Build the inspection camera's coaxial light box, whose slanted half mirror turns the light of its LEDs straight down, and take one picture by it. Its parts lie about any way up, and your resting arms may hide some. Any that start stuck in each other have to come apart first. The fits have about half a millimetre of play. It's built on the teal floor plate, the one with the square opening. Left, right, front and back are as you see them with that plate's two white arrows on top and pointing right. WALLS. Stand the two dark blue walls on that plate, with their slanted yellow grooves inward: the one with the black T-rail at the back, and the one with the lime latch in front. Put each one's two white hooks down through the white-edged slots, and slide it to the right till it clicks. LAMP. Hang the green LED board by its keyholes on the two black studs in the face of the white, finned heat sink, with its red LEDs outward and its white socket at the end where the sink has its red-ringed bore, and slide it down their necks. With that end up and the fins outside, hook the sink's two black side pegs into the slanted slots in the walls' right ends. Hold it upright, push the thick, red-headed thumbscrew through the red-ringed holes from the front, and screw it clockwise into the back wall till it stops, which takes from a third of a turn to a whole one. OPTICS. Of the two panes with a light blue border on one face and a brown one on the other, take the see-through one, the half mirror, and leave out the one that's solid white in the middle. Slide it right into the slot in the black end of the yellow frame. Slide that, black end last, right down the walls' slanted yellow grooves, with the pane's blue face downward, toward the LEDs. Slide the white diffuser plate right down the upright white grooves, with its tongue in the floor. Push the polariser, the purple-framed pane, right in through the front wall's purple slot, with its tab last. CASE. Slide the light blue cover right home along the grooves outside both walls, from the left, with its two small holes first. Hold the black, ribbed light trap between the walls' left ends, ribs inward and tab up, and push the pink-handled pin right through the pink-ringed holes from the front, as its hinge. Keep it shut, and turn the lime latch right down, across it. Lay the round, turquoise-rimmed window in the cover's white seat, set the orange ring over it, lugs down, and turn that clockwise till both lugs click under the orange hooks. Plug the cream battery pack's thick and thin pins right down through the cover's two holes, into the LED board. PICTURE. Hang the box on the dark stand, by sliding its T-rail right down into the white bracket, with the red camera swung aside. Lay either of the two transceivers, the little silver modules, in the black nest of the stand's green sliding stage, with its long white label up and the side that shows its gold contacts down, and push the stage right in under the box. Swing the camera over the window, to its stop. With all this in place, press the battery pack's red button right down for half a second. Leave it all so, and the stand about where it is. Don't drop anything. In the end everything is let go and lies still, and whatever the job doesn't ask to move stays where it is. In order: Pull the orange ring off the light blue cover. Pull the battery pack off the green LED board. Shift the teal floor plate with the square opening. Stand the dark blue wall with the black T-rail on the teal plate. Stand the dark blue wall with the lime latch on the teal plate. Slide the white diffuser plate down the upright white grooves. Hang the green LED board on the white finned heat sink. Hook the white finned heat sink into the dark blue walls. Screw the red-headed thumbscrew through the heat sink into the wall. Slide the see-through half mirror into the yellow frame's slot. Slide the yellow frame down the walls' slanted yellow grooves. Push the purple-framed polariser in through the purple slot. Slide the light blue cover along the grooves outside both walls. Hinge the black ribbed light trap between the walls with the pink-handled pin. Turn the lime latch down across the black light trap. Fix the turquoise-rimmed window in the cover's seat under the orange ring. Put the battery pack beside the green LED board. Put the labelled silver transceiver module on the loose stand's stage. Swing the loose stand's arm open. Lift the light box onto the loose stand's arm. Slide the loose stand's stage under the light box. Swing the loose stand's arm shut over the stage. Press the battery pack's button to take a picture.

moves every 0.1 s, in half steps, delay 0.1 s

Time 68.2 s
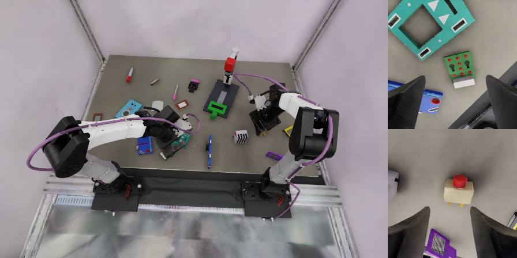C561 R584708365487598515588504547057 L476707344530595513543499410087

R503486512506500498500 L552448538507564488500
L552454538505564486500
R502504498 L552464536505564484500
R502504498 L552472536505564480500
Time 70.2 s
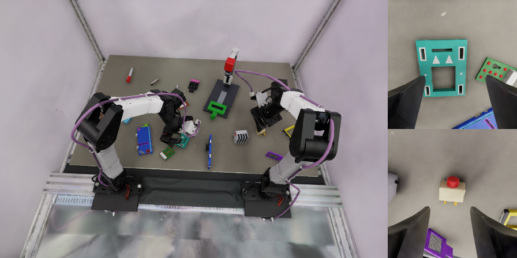C561 R584705367488598519588502547057 L486709355540589477459494409087

L525478511505502488500
L514486505506502492500
L508490504504500496500
L506492504
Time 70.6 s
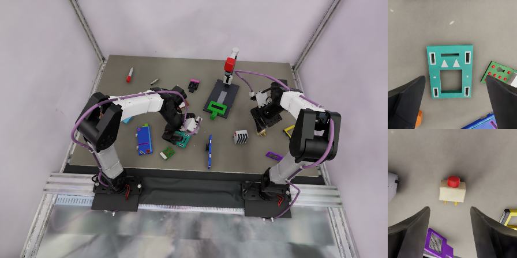C561 R584706366488598518588502547057 L489707356543587477458497409087

L504494502
L504494502
L502494502
L500496502
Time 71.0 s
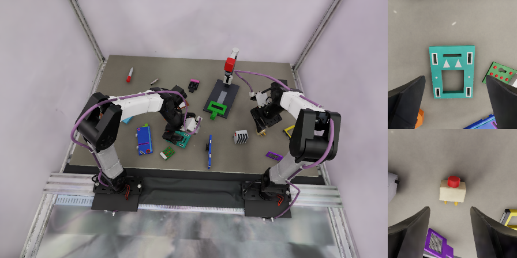C561 R584706366488598518588502547057 L489706356544587478458498409087

hold
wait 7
L498520502
L498534504
L498546504502500500500
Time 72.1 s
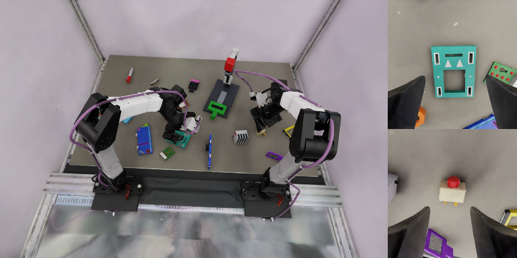C561 R584706366488598518588502547057 L490706357545587480458500409087

L494554500
L492552496
L494548498
L494546498
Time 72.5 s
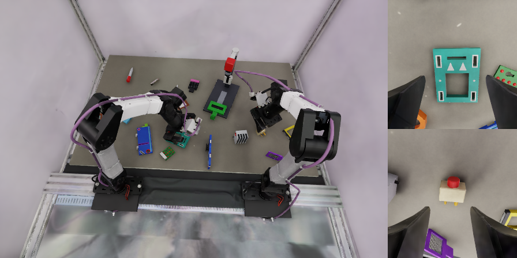C561 R584706366488598518588502547057 L491709358547586481458503409087

L492548494496500506500
L490548492494500506500
L490546492494500506500
L490544492494500506500
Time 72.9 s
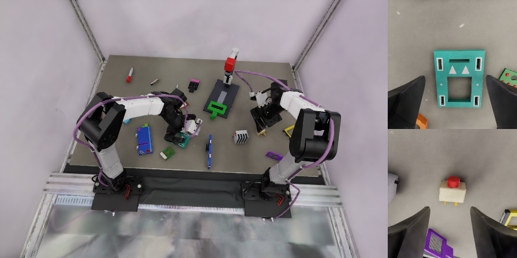C561 R584706366488598518588502547057 L491712358547586481458503409087

L488540493494500506500
L488536491494500506500
L488532491494500506500
L488530491494500506500
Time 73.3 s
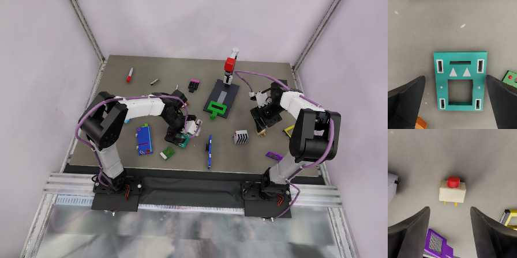C561 R584706366488598518588502547057 L491713358547586482458503409087

L488530491494500506500
L485530489494500506500
L488526491494500506500
L490518494
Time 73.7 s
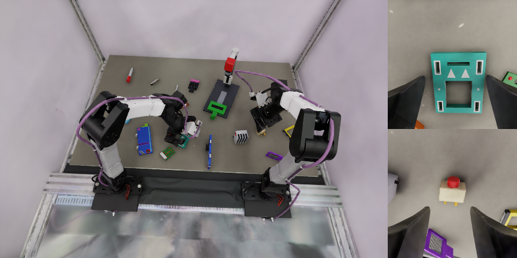C561 R584706366488598518588502547057 L490716357545587479458500409087

L496506502
L498502502
hold
L498502502
L498502502
L498502502
hold
L498502502
L498502502
L498502502
hold
L498502502500500502473
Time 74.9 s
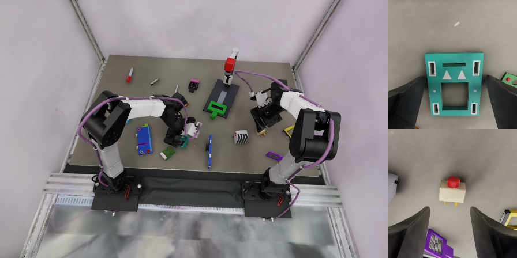C561 R584706366488598518588502547057 L490717356545587479459500409087

L498502502500500502473
L498502502500500502479
L498502502500500500488
L498502502500500500488
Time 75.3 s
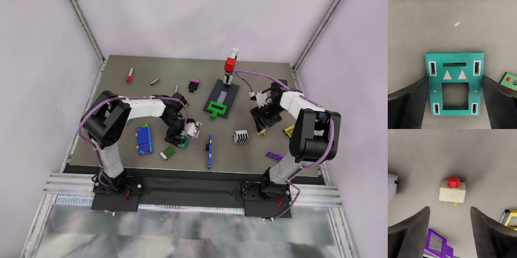C561 R584706366488598518588502547057 L490717357545587479459499409074

L498502502502500500488
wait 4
L498484502
L498466502
L510452510500498502490
L523440519502496502490
L550432534502490498490
L570436537500486496490
L559454519494486498490
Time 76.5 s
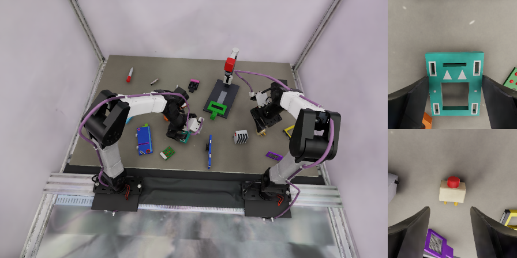C561 R584706366488598518588502547057 L493711364545588485462503408074

L563476511492484498490
L562490505490484498490
L565494511492484496490
L559488511494486494490
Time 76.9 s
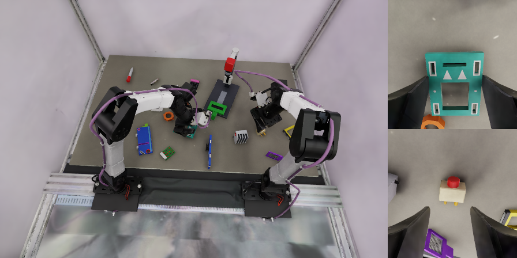C561 R584706366488598518588502547057 L500713367543589485468500405074

L552482508498488492490
L548476506500492490490
L546478506501494488490
L546484504501496488490
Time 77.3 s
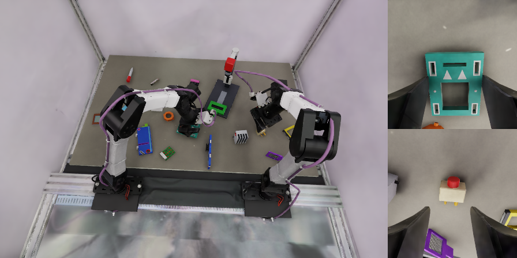C561 R584706366488598518588502547057 L503716369543589486472499404074

L540488500500496490490
L536490498500498490490
L534490494500498490490
L530496493500500492490
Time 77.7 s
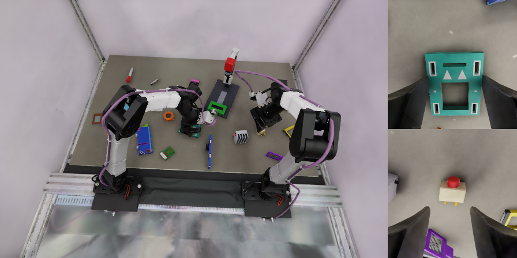C561 R584706366488598518588502547057 L504716370544589487473499404074

L530502493500500492490
L528506493500500492490
L528506491500500492490
L526504491500500494490
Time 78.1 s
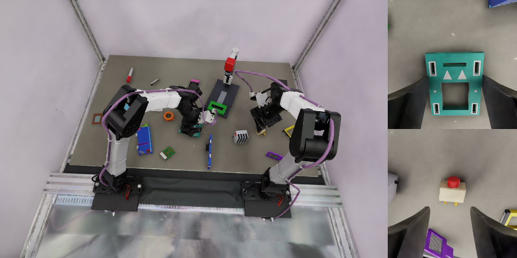C561 R584706366488598518588502547057 L505717371546588488474500404074

L522504489
L522504489
L520504489
L520504489
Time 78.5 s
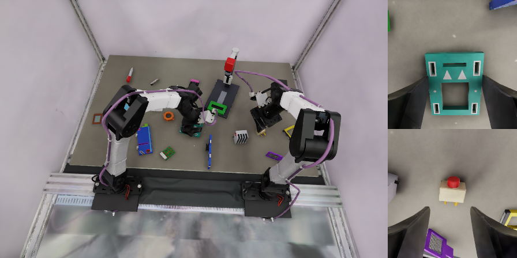C561 R584706366488598518588502547057 L505717371546588488474500403074

L520504489
L518504489
L516504489
L516504489
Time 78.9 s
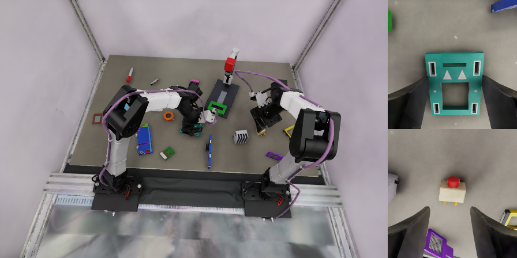C561 R584706366488598518588502547057 L506717371547588488475500403074

L516504489
L516504489
L516504489
L516504489
L516504489
L514504489
L514504489
L514504489
L514504489498504498515
L514504489498504498515
L514504489498504498514
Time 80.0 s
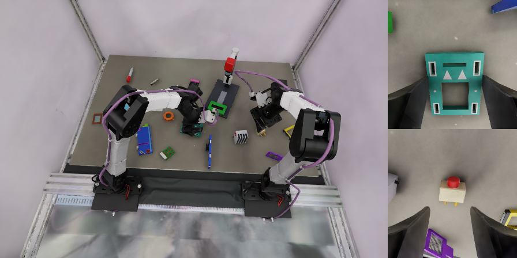C561 R584706366488598518588502547057 L507716372548587490475502403086

L507506482496504500500
L505506482494504500500
L505506482494504500500
L505506482494504500500
L505506482494504500500
L505506482494504500500
L505506482494504500500
L505506482494504500500
L505506482494504500500
L505506482494504500500
L505506482494504500500
L505506482494504500500
L505506482494504500500
L505506482494504500500
L505506482494504500500
L505506482494504500500
L505506482494504500500
R484472501493506512484 L503488482494504500500
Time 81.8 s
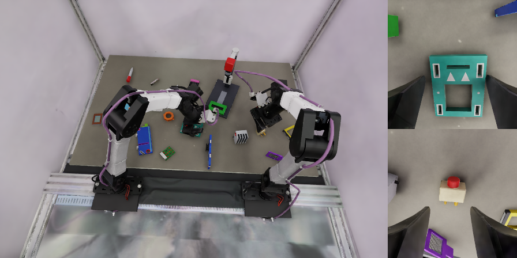C561 R584706366488598518588502547057 L507716372548587490475503403087

R466442500483512525484 L503468482494504500500
R450416498476518537487 L505450480496506502500
R440400499474522543500 L507432478496508502500
R435418483468524546500 L511420475502514504500
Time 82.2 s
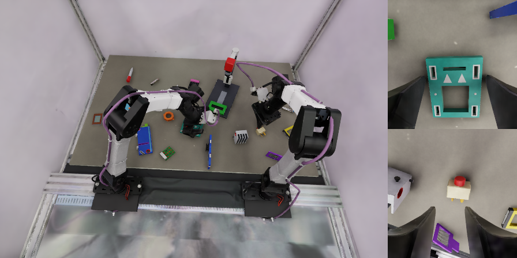C561 R580697369478597514590514542041 L508716369546588487473500404087

R433438471462526548500 L513412473508522506500
R434456469458528548500 L512410459512532507500
R437462475458530548500 L514404447516542509500
R439458485460530546500 L509398443518546509500
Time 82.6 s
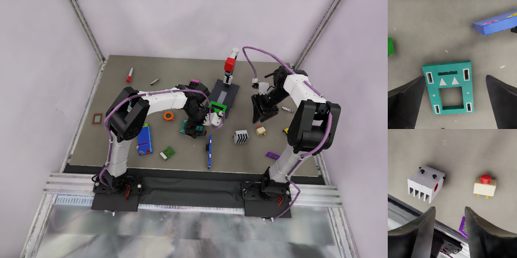C561 R572692367461592501589537527041 L512711364540590485461502408087

R440454493462530546500 L507392444520548509500
R442450499464532544500 L501386446522550509500
R444448501462532544500 L497382446522550507500
R446444505462532542500 L491382446522550507500
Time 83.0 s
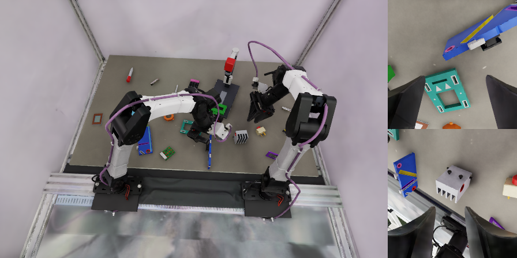C561 R564688368443582492582557505041 L516703354528595484438505422087

R448440508460532542500 L487384445520550507500
R451438512460534542500 L485398445520550507500
R453434512458534542500 L485410447520552509500
R457442518458534542500 L487432447520552509500
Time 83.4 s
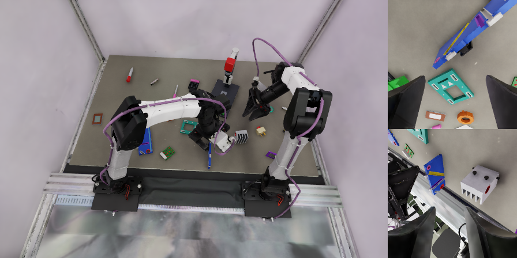C561 R559685369431571488572568486041 L518697347520597486422507438087

R461450522458534542500 L492446448518552509500
R463474528456534542500 L494458450518552507500
R467490532456534540500 L496464452518550507500
R472504535456534540500 L494472454518550507500
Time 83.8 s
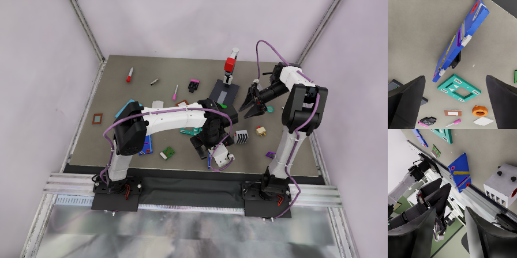C561 R554684373419557485558573463041 L520696339512599490409507460087

R474510539458534538500 L492478452516550509500
R482498533471528529500 L485478469510538510500
R487488525483520521500 L485478473510534508500
R493478514495514514500 L483480477508532510500
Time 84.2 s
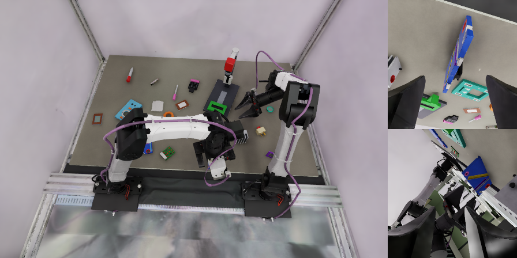C561 R552689376412545487544571445041 L523697331508600495402507481087

R496476508496510510500 L481484473509530512500
R498480506498508508500 L481482477506524510500
R498480504498506508500 L479486479504522510500
R500482504498506506500 L475488485505518512500
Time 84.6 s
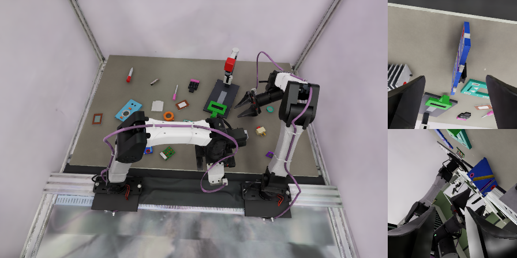C561 R551688377410542489540572443041 L524698328506600499400505494087

R500484500498504504500 L475490485505518512500
R498488498 L477488483504520510500
R498490496 L477488481505520512500
R498492496 L477488483502518510500
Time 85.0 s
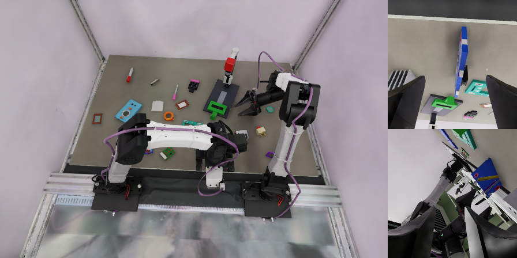C561 R551687378409540491538572442041 L523699326503600501400503502087

R500492496 L480484491502514508500
R500494496 L478482495500508508500
R500494498 L478482499500506508500
R500496498 L478482499498504506500
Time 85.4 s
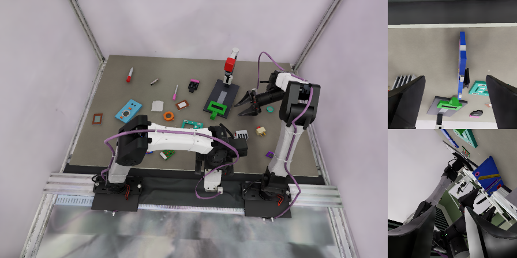C561 R551686378409540490538571441041 L524699324502600502400502506087

L478480499498504506500
L478480499498502506500
L478480499498502506500
L482480499
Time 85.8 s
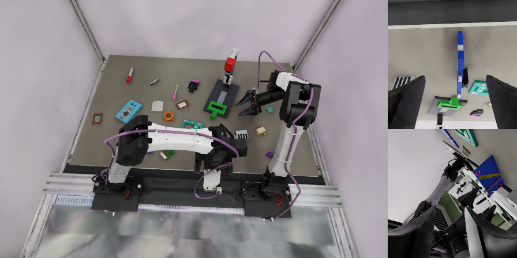C561 R551686378409540490538572442041 L522699324500600502400499507087

L490480500
L498480502
L504480502500500494500
L508480502500500492500
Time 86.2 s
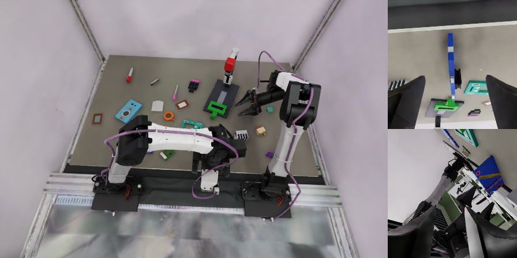C561 R551686378409540490538572442041 L520699324496600502400496508087

L510482500500500492500
L508488500
L506498500
L502506498
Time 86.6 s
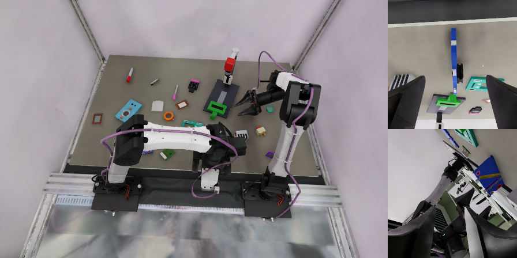C561 R551686378409540490538572442041 L521696324500600502400499508087

L502508498
L502508498
L500506500
L500506500
L500506500
L500506500
L500506500
L500506500
L500520502500500500460
L500532502498500500460
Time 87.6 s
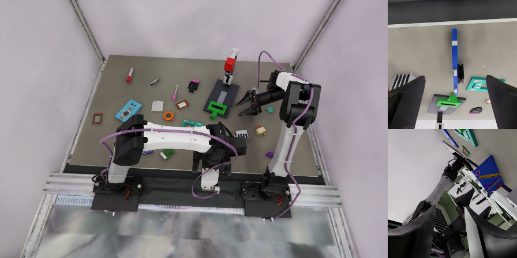C561 R551686377409540490538572442041 L521696324500600502400500508078

L500542504498500500469
L500544506
L502538506
L500536508
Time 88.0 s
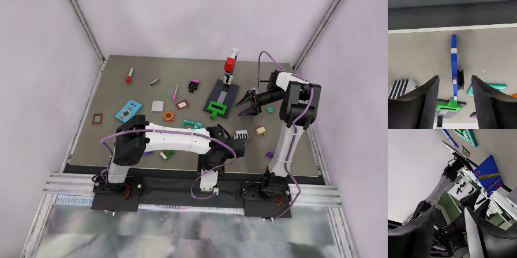C561 R551686377409540490538572442041 L521701323501600501400500509047

L500534508
L498534508
L496536508
L494536506
